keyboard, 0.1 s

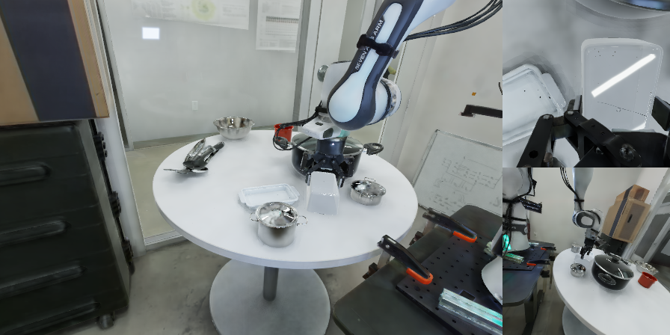R 220 381 645, 0 100 0, 98 0 -20, 78. Camera 431, 1 45 89, 100 -2 0

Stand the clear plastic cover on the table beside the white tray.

> x40
